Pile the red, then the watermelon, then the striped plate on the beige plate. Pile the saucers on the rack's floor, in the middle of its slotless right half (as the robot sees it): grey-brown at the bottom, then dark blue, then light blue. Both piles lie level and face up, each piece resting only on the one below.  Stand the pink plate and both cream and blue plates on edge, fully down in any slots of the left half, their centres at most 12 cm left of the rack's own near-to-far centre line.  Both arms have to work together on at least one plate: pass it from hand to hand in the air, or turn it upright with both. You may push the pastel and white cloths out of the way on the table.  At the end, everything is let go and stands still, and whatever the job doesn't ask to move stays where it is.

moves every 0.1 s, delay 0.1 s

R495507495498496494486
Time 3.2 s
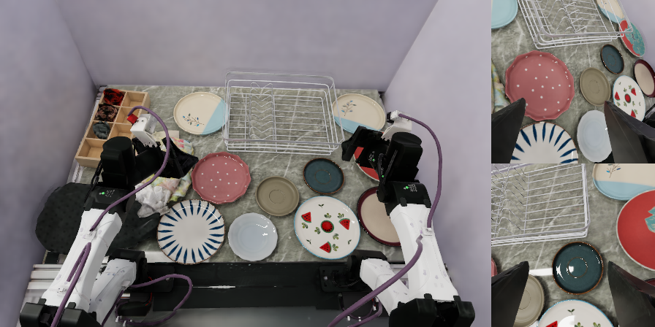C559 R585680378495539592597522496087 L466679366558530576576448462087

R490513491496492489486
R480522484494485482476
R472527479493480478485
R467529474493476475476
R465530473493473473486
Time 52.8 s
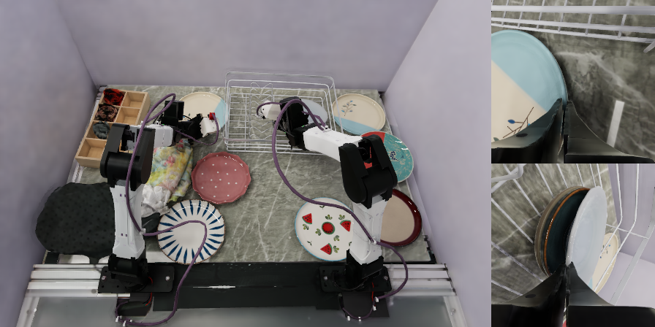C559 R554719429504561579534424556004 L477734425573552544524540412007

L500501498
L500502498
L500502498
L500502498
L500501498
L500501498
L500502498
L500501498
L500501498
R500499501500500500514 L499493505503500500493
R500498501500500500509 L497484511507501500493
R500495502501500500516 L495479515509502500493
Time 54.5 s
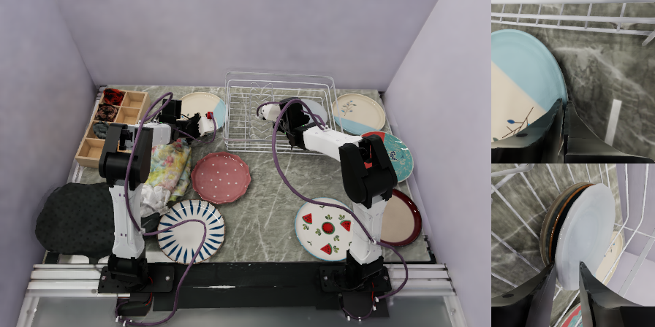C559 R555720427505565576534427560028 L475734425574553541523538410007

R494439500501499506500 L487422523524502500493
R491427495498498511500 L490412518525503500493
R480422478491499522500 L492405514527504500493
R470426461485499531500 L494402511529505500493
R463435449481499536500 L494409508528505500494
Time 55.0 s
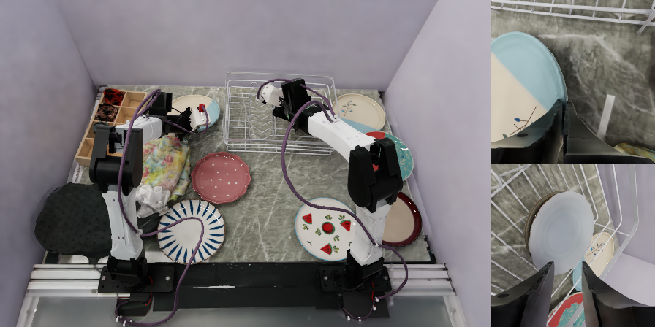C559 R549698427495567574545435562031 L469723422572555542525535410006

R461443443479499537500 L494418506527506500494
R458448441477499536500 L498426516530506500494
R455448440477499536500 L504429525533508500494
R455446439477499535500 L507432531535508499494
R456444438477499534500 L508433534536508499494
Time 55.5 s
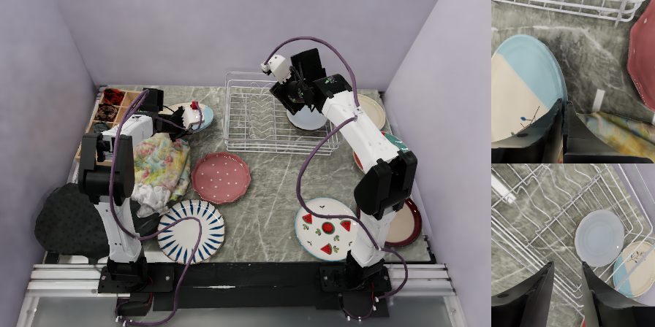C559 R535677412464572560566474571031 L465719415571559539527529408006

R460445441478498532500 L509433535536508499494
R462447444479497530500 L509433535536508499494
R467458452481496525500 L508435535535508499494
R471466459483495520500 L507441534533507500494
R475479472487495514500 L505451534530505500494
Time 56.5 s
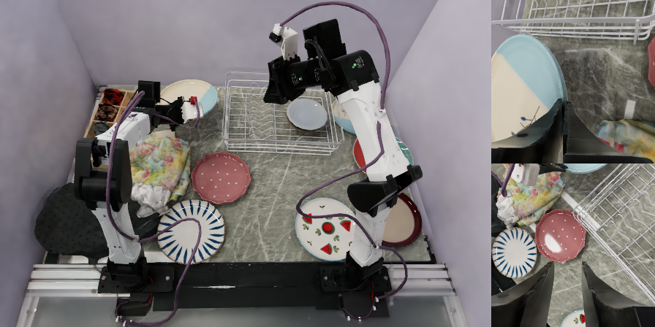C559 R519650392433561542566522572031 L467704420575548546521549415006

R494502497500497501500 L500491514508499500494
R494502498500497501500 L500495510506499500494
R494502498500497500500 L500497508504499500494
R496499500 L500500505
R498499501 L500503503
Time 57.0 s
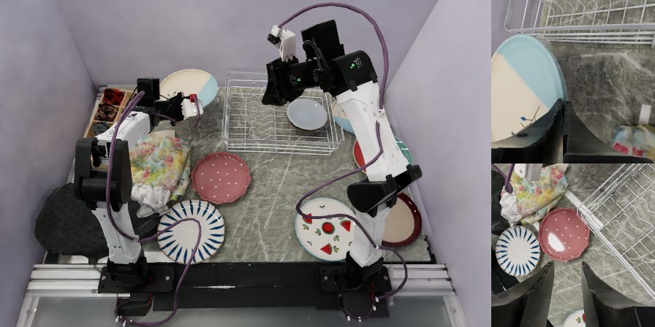C559 R518651391432562540565523573031 L467701423575544550521555419006

R499499502 L500505501
L500506500
L499507499
L499507499
L499507499
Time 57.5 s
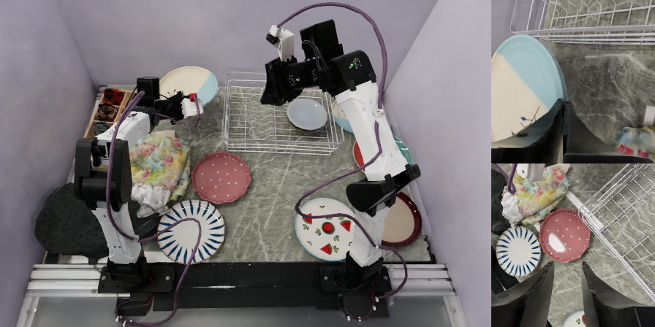C559 R517650392432561540564523574031 L467701424575543550521557420006

L499506499
L499504499
L499503499
L499502499
L499502499
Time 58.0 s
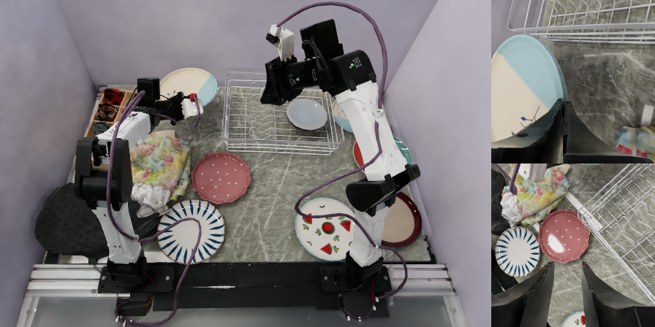C559 R517650392432561540564522574031 L467702424575543551522556420006

L500502499
L500501499
L500501499
L500501499
L500501499
L500501499
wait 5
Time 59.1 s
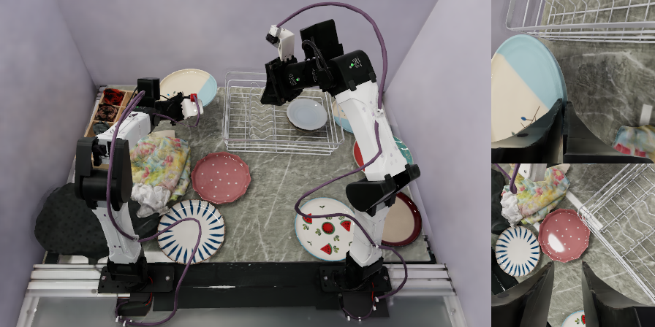C559 R517650392432561540564522574031 L467702423574544550522555420006

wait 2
L500495497499500501494
L500490494497501501494
L501477492500502503494
L501463491504502505494
L507451483513506508494
L511442473519509510494
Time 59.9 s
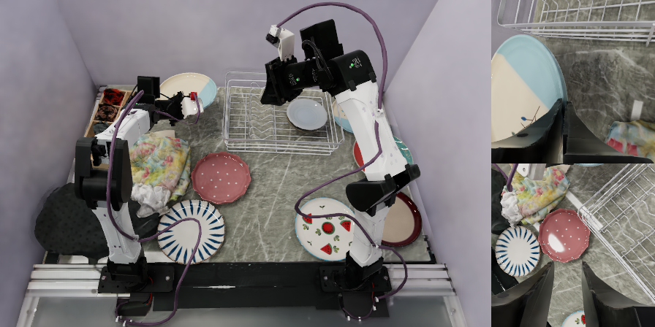C559 R517650392432561540564522574031 L466702422574548548520551417006

L521439459525513509494
L527446447527517507494
L529467440525518505494
L528482440523518503494
L528491442523518501494
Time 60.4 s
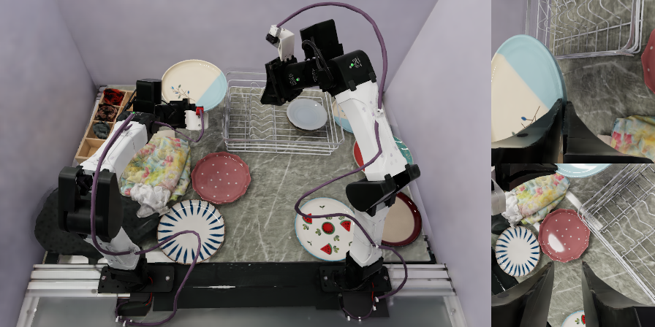C559 R517650392432561540564522574031 L475686403577544546502571430007

L528492442523519500494
L528488443525520498494
L528484445527521497494
L527483446528521495494
L526486446527521495494
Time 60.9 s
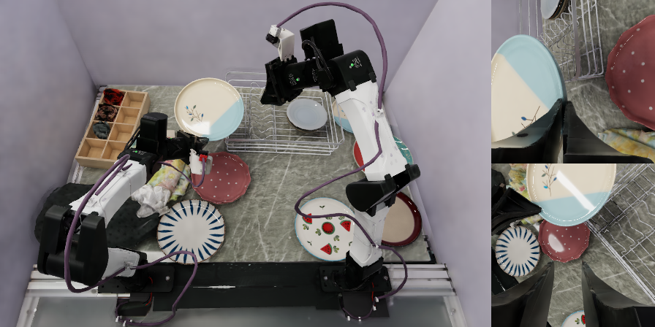C559 R517650392432561540564522574031 L482690382584538538490580441007

L523489450524519494494
L521492454522518494494
L517492461519515495494
L514493466517513495494
L511494473514511496494
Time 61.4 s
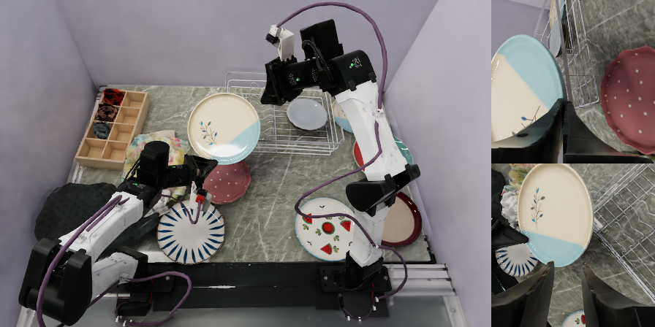C559 R517650392432561540564522574031 L489692363592528527484590460007

L509495478512509496494
L507495486509507497494
L505495491508505497494
L504494494507504498494
L503494495507504498494
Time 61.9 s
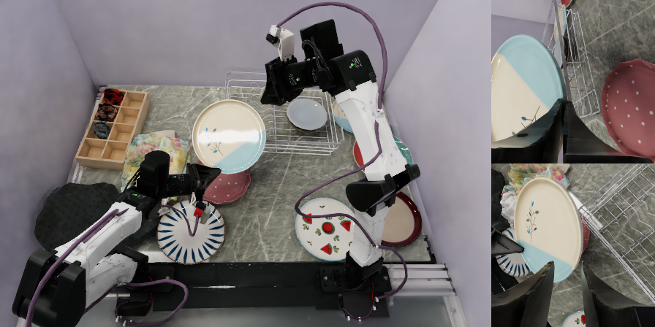C559 R517650392432561540564522574031 L490692358594526524483592465007

L503494495506504498494
L503494495506504498494
L503494495506504498494
L502495496504503498494
L501497498503502499494
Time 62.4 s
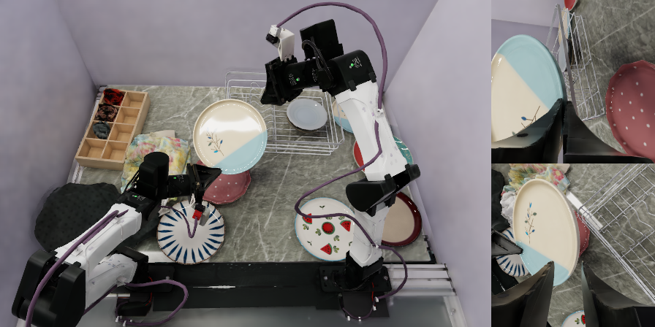C559 R517650392432561540564522574031 L491691357595524522484594469007

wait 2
L499503501
L499503501
L499503501
L499503501
L499502501
L499503501
L500502500
L500502500
R495503505502500502500 L500502501
R490507510505500504500 L499502501
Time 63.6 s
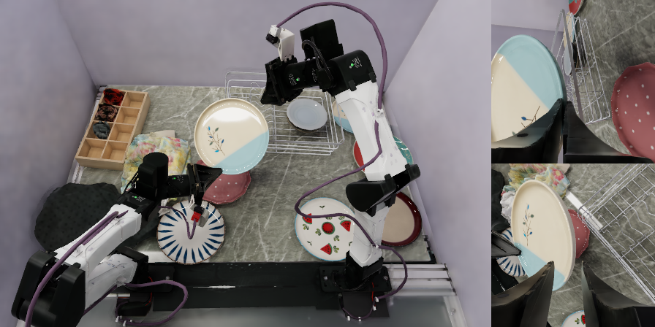C559 R517650392432561540564522574031 L491690357595522521484595473007

R488516511504500504500 L499502501
R488514507505500504500 L499502501
R488505503507500506500 L500502500
R488501499508500506500
R490500495506499505500 L500502501
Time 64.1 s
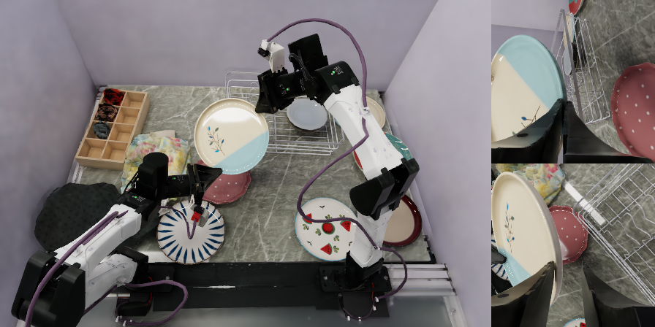C559 R514665395433564538564524573031 L491690357595522521484595472007

R492501493504499503500 L499502501
R494497494503499503500
R496494494503500502500
R498490494503500502500
R498488494504500503500 L501498500
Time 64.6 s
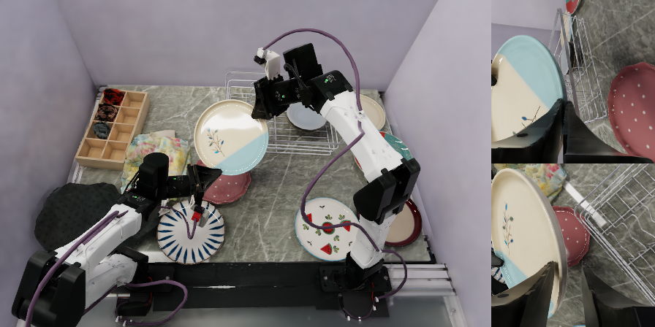C559 R513669395433564538564524573031 L491691357595523521484594471007

R499488494503500503500 L500498500
R499488494503500503487 L500498501
R499488495503500502487 L500498500
R499491497503500502491 L500498500
R499496499 L501498500
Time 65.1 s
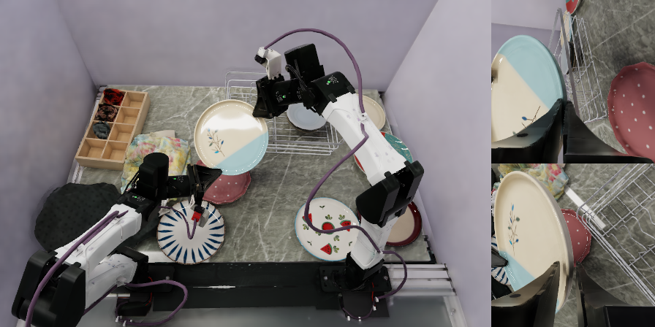C559 R512666393431561539563524574019 L491691357595523521484594471007

L500498500
R500503501 L500498500
R500504501499500499491
R500504501499500499491
R500504501499499499493
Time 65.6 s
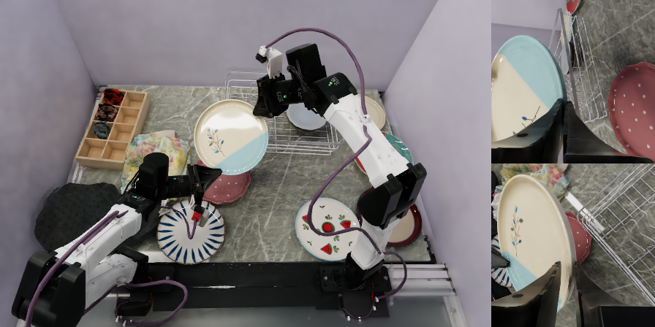C559 R513665394432560542565522573011 L491691357595523521484594471007

R498503498
R498503498
R498503498
R498503498498498500489
R498502498498498500489
R498503498498498501492
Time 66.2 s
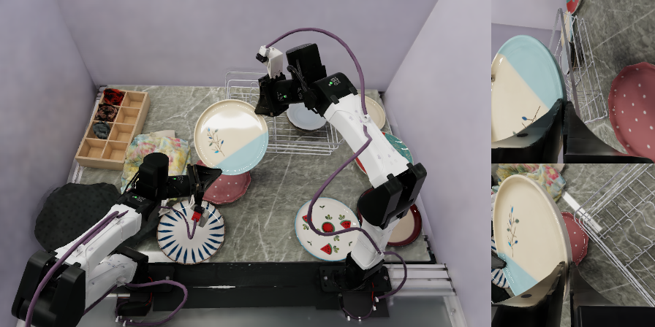C559 R513665394432560542564521573008 L491691357595523521484594471007

R498502498498499501492
R498502498498499501492
R498502498
R498502498
R498501498
R498501497 L501498501
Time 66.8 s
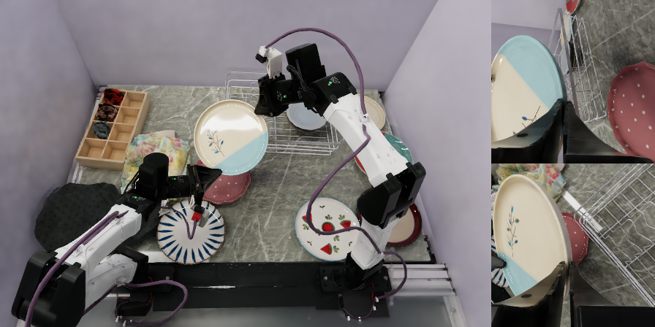C559 R513665394432560541564522574008 L491691357595523521484594471007

R498500497 L501498501
R498500497 L500498501
R499500497 L500498501
R499500497 L500498501
R499500497 L501498500
R499500498 L501498500
R499501498 L501498500
R499500498
R499500498
R499501498
R499500498
R499500498 L500498501500500500514
R499501498 L500498501500500500509
R499500498 L500497500500500500518
L499500498497499500507
R498500499 L497498492497499500508
L494499486495499501500
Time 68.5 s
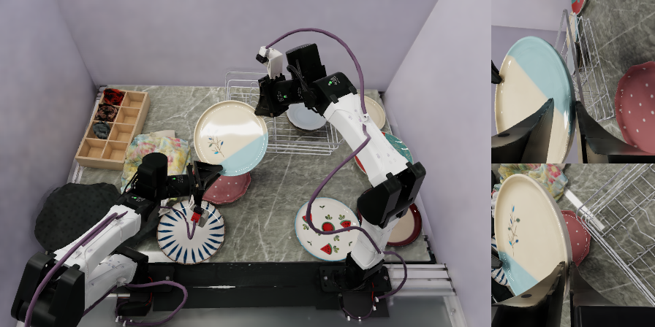C559 R513666393431561540564524573008 L491688357595521522485596475026

L490494476495498501500
L487493468494498501500
R501500503502500498493 L472490476493491501500
R503500505504501497493 L458491488492482501500
R506499509505502497494 L445496515491473501500
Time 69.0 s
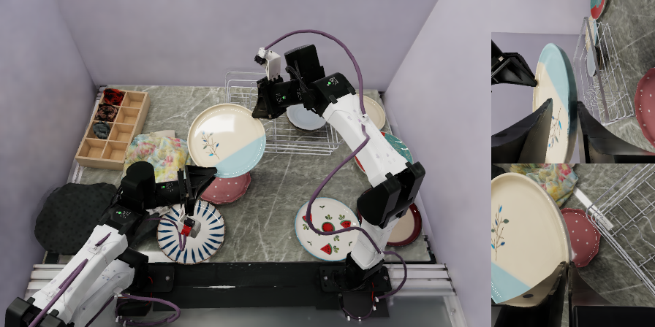C559 R510666390428560535561529574006 L487675347596513525490599488028

R509498513506503496494 L437499537493467500500
R510497514506503497494 L435513550490467501500
R507496511505503498495 L436525552487469500500
R504490510505504501495 L443534546483474499500
R503488509504504502500 L449536540481478497500
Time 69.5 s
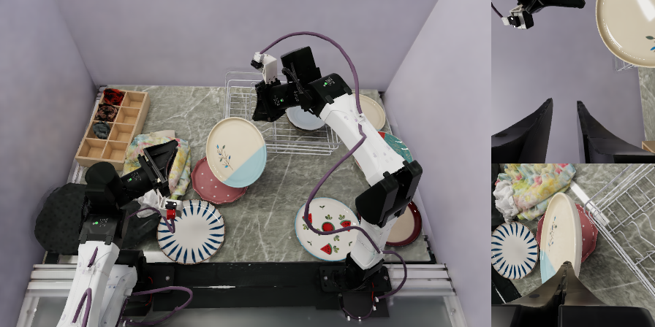C559 R511668391430563535561525576000 L462661361578502563494600504028

R504490506503504501500 L460538530480483496500
R504493503502503501500 L466539523480486495500
R504497501 L478541515479491494500
R503499498 L485543510479493493500
R502500497 L491543507478496493500
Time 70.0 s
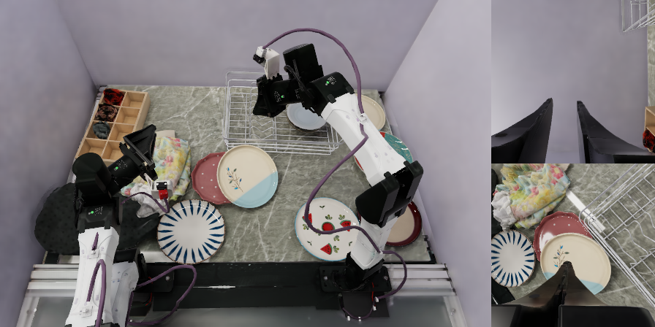C559 R511666394431560540563523574000 L452659368569501573493600505028

R502500496 L493544506478496493500
R501501497 L493545506477496493500
R500504497 L493545506477496493500
R500506498 L493544506478497493500
R500506499 L495541503480497494500
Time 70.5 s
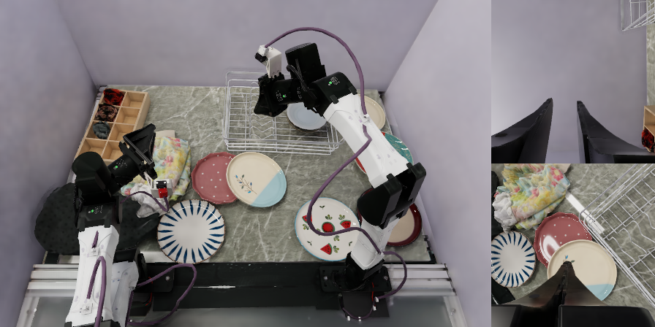C559 R512665393431560540563523574000 L451661369568503573494600501028

R499503499 L496535501483498495500
L499529498486499496500
L500522498490499497500
L500515498493499498500
L500509499496500499500
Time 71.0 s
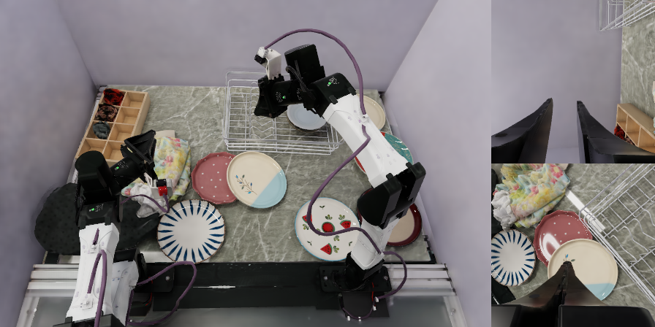C559 R512666393431560540563523574000 L450669370567510574499599487028

L501502499
L502498499
L501496499
L501496499
L501496499
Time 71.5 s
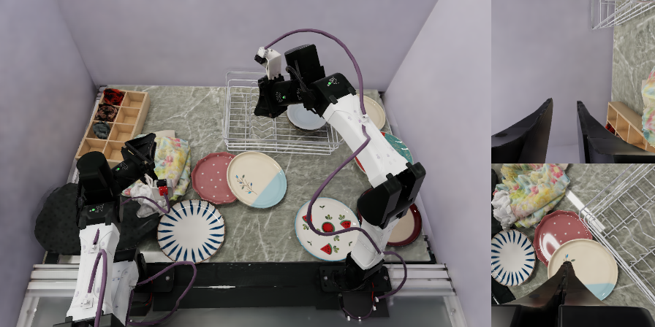C559 R512666393431560540563523574000 L450671370566512574499599485028

L501496499
L501496499
L501496499
L501496499
L501497500
L501497500
L500497500
L508506499495500499500
L516516498489501497500
L531528493482504495504
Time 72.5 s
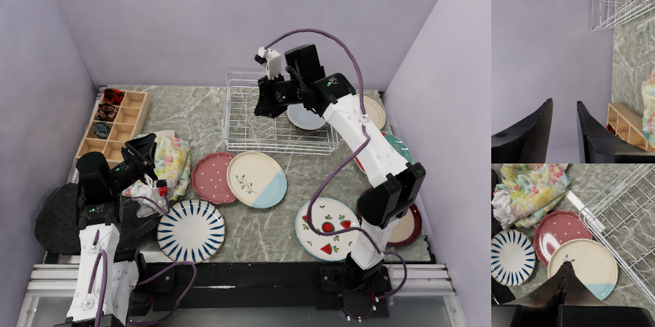C559 R512666393431560540563523574000 L451671369567513573499599483028

L542538490476505494500
L550546485471506496500
L553552482467507499500
L553558479465506504500
L552558478466505508500
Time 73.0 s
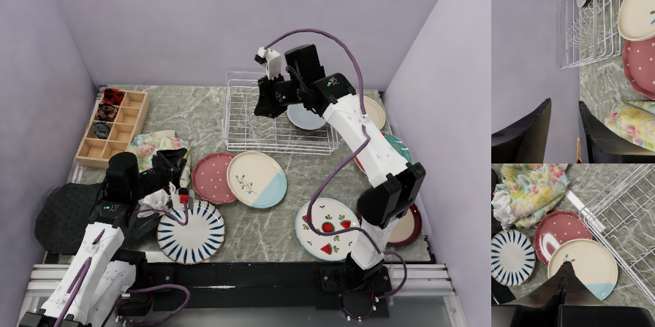C559 R512666393431560540563523574000 L474684362580529552496590456031

L552551475471505513500
L552544474475505516500
L550540475481504518500
L549539475485504519500
L543535479490504517500
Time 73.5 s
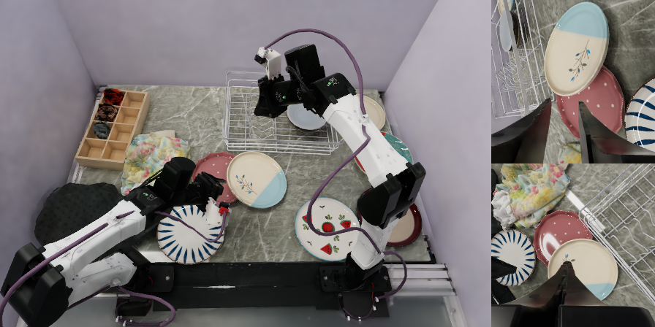C559 R512666393431560540563523574000 L498704349578558523469568433031

L539531483494503514500
L527523493497502509500
L520521499498501507500
L512511504
L509501505
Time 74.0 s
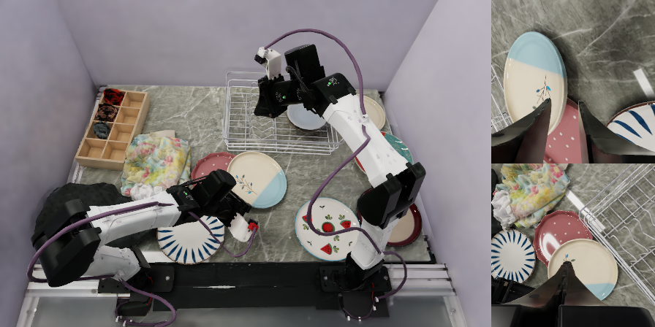C559 R512666393431560540563523574000 L508717343568573511453554430031

L507494505503498498500
L506492504503498497500
L506493504503498498500
L505494503503498498500
L504495502
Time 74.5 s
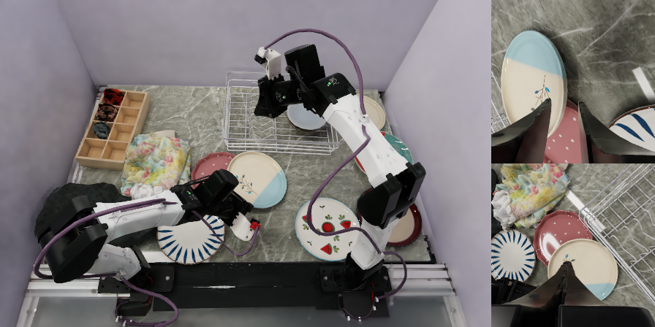C559 R512666393431560540563523574000 L508717344568572513455555430031

L503495502
L502496501
L501497501
L501498500
L501498500
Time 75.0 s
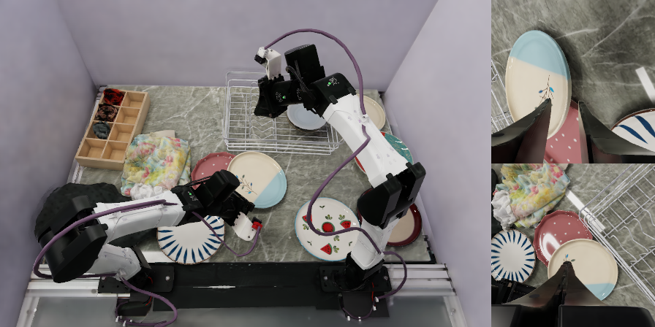C559 R512666393431560540563523574000 L509716344569571515456557431031

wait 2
L504503505501501500500
L507508510501502500500
L508515514
L507523516500502502500
L505525515500502503500
L503523515500502503500
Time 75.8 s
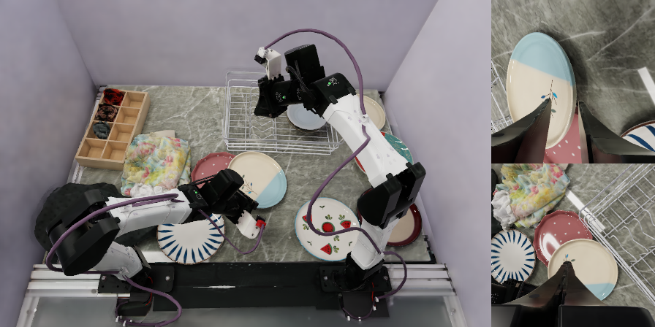C559 R512666393431560540563524574000 L512719347568571515456557431031

L504519514
L502518513
L500517511499502501500
L498518508498502501500
L498514505498502501500
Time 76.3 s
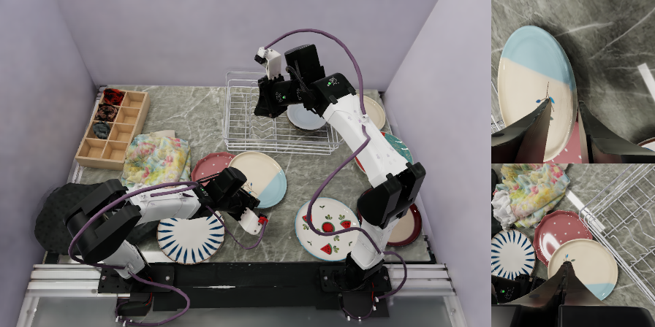C559 R512666393431560540563524574000 L513726352566573516455556431031

L498510502498503500500
L499507500498503500500
L498507500498503501500
L498508500498502501500
L497510498498502501491
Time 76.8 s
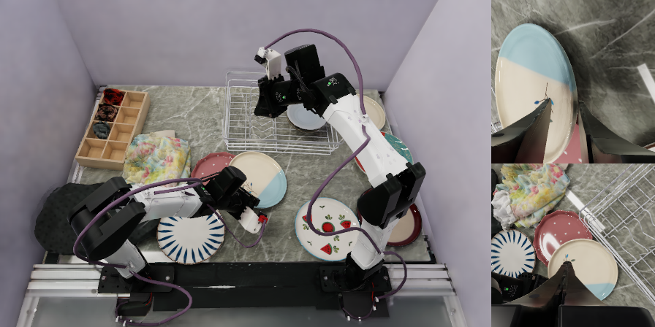C559 R512666393431560540563524574000 L513726353567573515455556431031

L496511497498502501491
L496509496499502501488
L496508496499501501494
L496508497
L495508497
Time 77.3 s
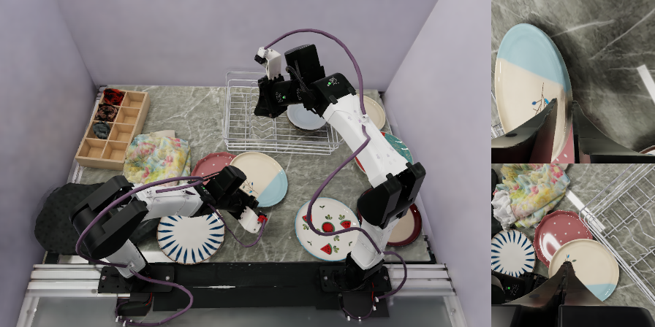C559 R512666393431560540563524574000 L513727353567573514454556431018

L495508497
L495508497
L495508497
L496507497
L497506497
L498503498
